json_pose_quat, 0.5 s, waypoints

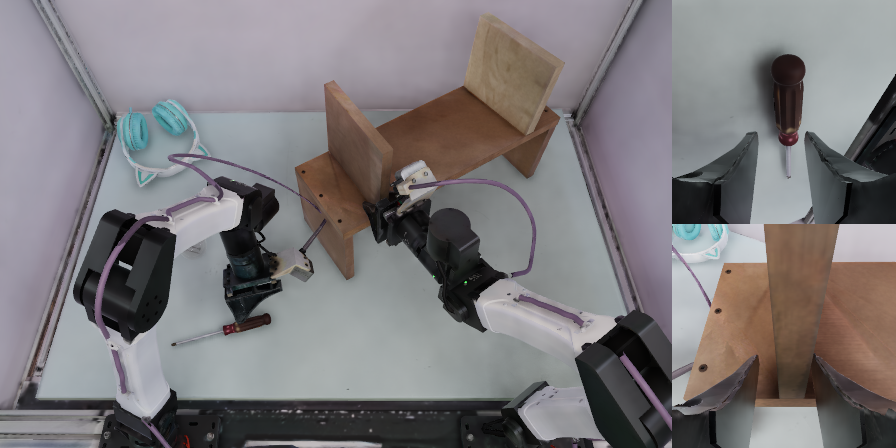R 347 -69 213, 84 54 -6, 54 -84 1, 40. L 220 182 42, -37 -14 -92, -90 -19 39, 35. Camera -174 -18 949, 54 2 -84, 1 -100 -2
{"right": {"position": [0.347, -0.069, 0.213], "rotation": [0.190, -0.698, -0.206, -0.659], "gripper": 0.040}, "left": {"position": [0.220, 0.182, 0.042], "rotation": [0.174, 0.764, -0.613, -0.101], "gripper": 0.035}}

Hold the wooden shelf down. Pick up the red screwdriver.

{"right": {"position": [0.353, -0.067, 0.224], "rotation": [0.193, -0.685, -0.202, -0.673]}, "left": {"position": [0.211, 0.185, 0.030], "rotation": [0.189, 0.767, -0.603, -0.110]}}
